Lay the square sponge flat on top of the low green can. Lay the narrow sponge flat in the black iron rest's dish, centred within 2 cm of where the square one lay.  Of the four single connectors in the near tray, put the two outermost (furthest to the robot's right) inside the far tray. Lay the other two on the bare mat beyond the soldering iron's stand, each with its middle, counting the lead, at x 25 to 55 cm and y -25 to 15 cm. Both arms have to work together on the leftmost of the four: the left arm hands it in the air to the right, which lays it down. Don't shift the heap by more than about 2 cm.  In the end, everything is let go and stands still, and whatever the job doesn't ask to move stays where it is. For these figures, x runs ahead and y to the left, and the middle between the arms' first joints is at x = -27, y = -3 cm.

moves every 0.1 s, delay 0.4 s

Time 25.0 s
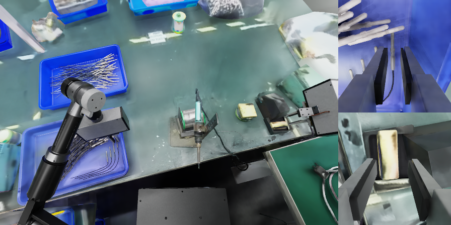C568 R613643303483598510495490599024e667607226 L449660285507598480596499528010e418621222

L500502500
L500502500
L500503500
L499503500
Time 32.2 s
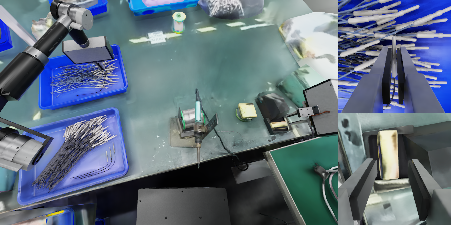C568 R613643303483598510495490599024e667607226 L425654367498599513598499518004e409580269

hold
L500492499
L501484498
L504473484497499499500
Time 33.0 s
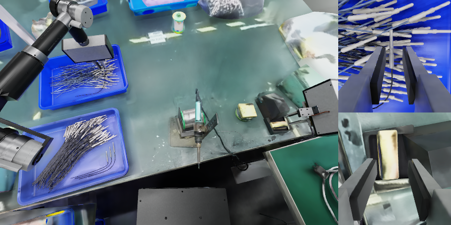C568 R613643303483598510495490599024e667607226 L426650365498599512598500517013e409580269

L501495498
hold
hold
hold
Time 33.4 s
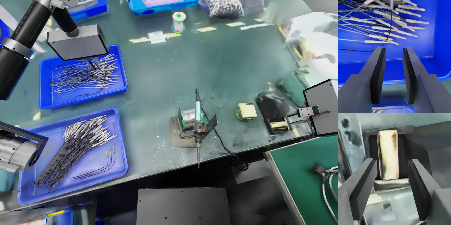C568 R613643303483598510495490599024e667607226 L429634352501600501598499522013e406581268

L502502496e500505497
L508509485499501501500e503516490
L516518470498502501500e507528482
L522524456497503500500e509538473
L525527445497503500500e512544464
L525527435497501500500e514548456
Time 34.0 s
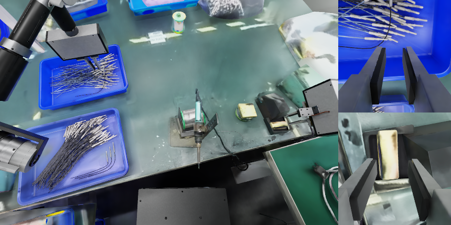C568 R613643303483598510495490599024e667607226 L430634350500600501598500522013e407583266

L522524429496500499500e515547450
L517519427496498498500e516543446
L513514428497496498500e515538445
L508510433497496498500e513531447
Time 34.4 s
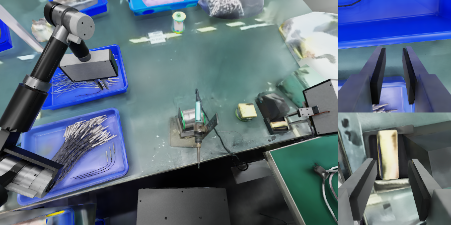C568 R613643303483598510495490599024e667607226 L439643330499600497598502519013e411599254

L504506441497496497500e511523453
L501504455498496498500e508516464
L500502474499497499500e505509479
L500501490e502503492
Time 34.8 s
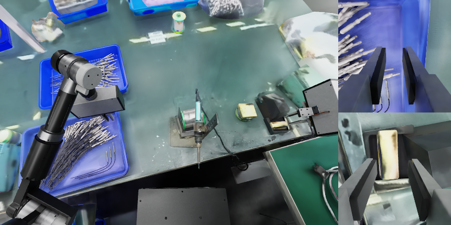C568 R613643303483598510495490599024e667607226 L445650300500600493597501523013e417616233

L500501498
hold
hold
hold
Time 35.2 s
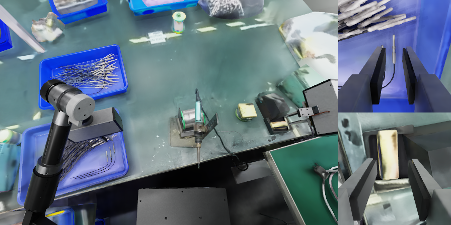C568 R613643303483598510495490599024e667607226 L446651284503599490596500527013e421622219

L500504499
L500509499
L500511498
L500511498
L500511498
L500511498
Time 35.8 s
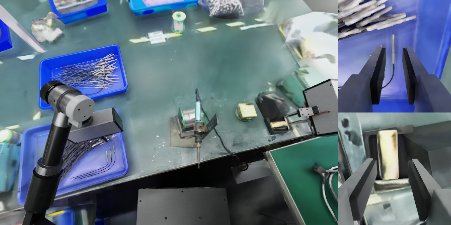C568 R613643303483598510495490599024e667607226 L446652284504599490596499528013e421623218

L500511499
L500511499
L500511498
L500511498e505502494
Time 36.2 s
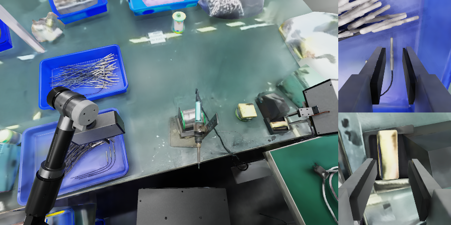C568 R613643303483598510495490599024e667607226 L446656283504599490596499528013e420623216

L500509498e506502495
L500506499
L500503500499500500495
L500501500499500500495
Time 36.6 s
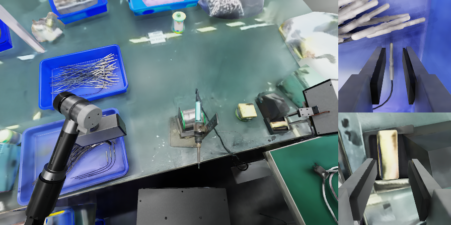C568 R613643303483598510495490599024e667607226 L446661283504599490596499528013e419624214

L500501500500500500495
L501501500500500500495
L502501499
hold
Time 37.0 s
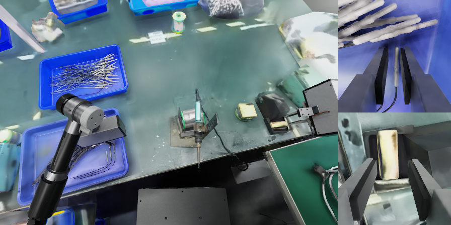C568 R613643303483598510495490599024e667607226 L445663282503599490596500528009e420624212

hold
hold
L500494499
L500489499
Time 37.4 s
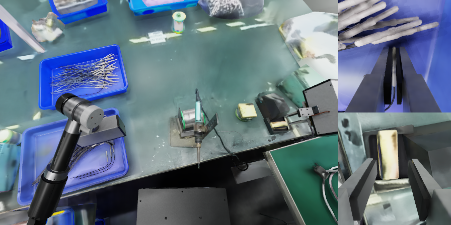C568 R613643303483598510495490599024e667607226 L445663283503599490596500528003e420624213

L500482502
L500476503
L496468517504502501500
L491461531508503501500
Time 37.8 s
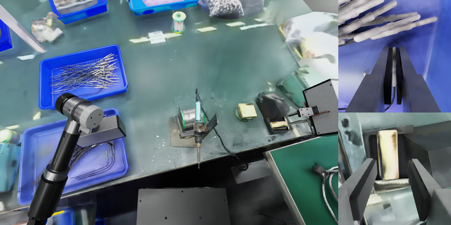C568 R613643303483598510495490599024e667607226 L445662282503599489596500528002e420624213

L489459535509503501500
L489459534508503502500
L494476520505502501500
L499494506
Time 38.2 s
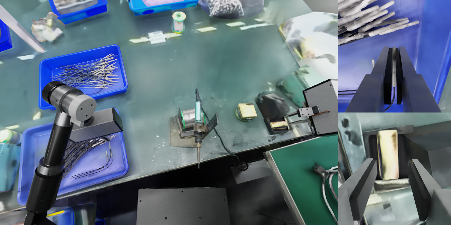C568 R613643303483598510495490599024e667607226 L444650286502600492596500526002e421622220

hold
hold
hold
L500501504e499498503
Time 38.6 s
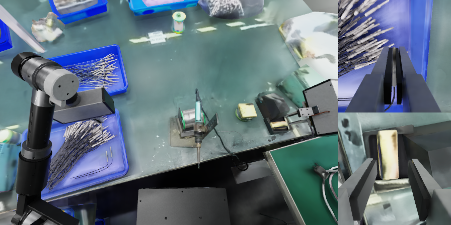C568 R613643303483598510495490599024e667607226 L441637297501600502597499523002e419617230

L501502515500502501500e497495510
L500504529501503501500e495490518
L499506541502504501500e492485524
L497506549502504502500e489480530
L492506556502503502500e487475534
L487505561503503501500e487471536
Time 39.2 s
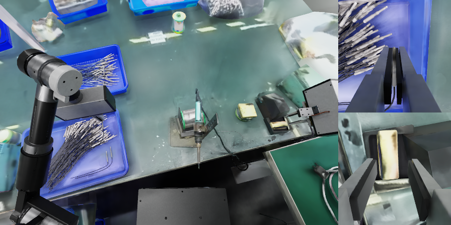C568 R613643303483598510495490599024e667607226 L441639302500600502598499521002e418616233

L482503561503502501500e486468536
L477500560e486465535
L473498557503499501500e487464532
L471495551504498500500e487466527
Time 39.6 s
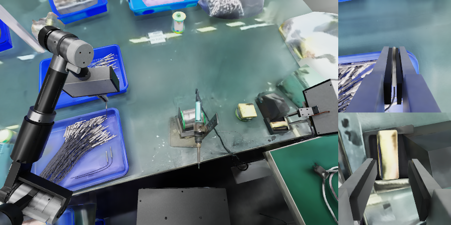C568 R613643303483598510495490599024e667607226 L440642324499600506599500515002e413607245

L471494542503498500500e488469522
L472495535503498500500e491473518
L479494526502498500500e494480513
L487496513e497487508
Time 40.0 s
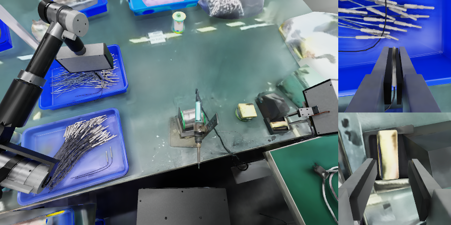C568 R613643303483598510495490599024e667607226 L430643349499600510599500514002e407593259

L495498505e498496502
hold
hold
hold
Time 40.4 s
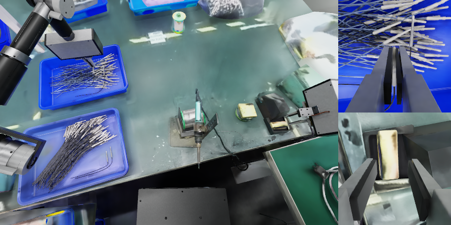C568 R613643303483598510495490599024e667607226 L420641362498599513599499517002e404583266

hold
L500505501
L500509501
L500511501
L500511502
L500511501
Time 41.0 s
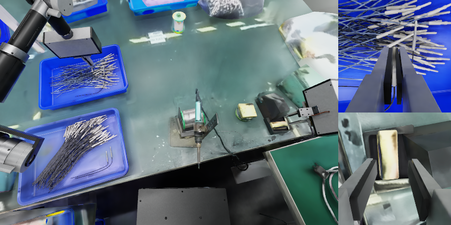C568 R613643303483598510495490599024e667607226 L419641363498599513599500517002e404582267

L500511501
L500512501
L500511501
L500511501
